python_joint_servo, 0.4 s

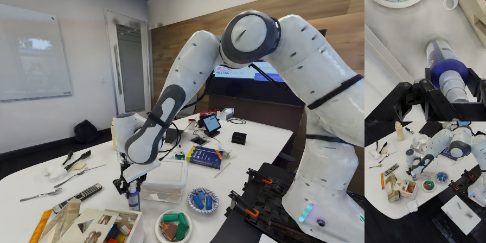R joints 24 45 5 -105 -9 150 38, 552 313 131, 0 0 -100, 6 100 0, 50. Camera 85 557 621, 61 -72 -32, -76 -65 3
arm.servo_j([0.423, 0.794, 0.089, -1.832, -0.149, 2.626, 0.656])
arm.gripper.move(0.050)

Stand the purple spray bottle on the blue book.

arm.servo_j([0.410, 0.672, 0.105, -1.878, -0.134, 2.554, 0.645])
arm.gripper.move(0.010)
